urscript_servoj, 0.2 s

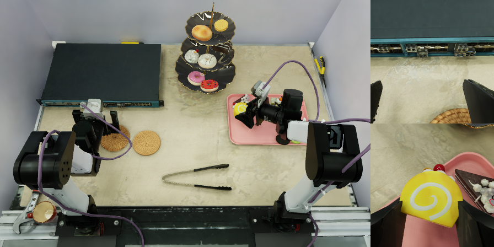R joints -4 96 38 23 -52 -28, 377 -211 64, 56 74 -37, 79 -61 -2, 50. L joints -1 97 14 70 0 2, 369 299 53, 97 -2 -23, -2 -100 -3, 88. Camera -147 16 954, 47 -2 -88, -2 -100 1
servoj([-0.0694, 1.6819, 0.6676, 0.4079, -0.9066, -0.4835]) # right
rq_move(111) # right
servoj([-0.0104, 1.6851, 0.2399, 1.2203, 0.0030, 0.0401]) # left
rq_move(0) # left

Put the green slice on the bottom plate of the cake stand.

servoj([-0.0689, 1.6640, 0.6968, 0.3773, -0.9066, -0.4839]) # right
rq_move(137) # right
